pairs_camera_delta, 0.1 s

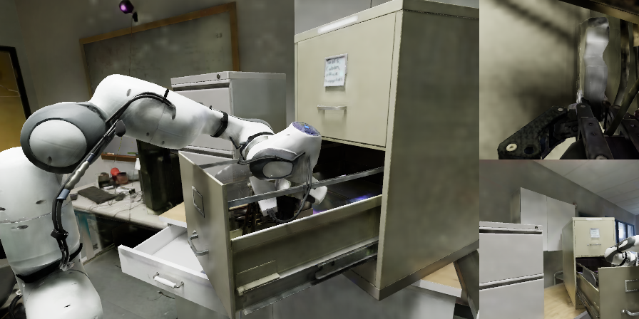R 119 215 794, -9 84 54, -20 -55 81, 15. Camera 589, -5 -97 -24

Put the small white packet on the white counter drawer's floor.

position x=+30 y=-1 z=+2 rotation rx=-5.3 ry=+0.6 rz=-0.8 grip=-15
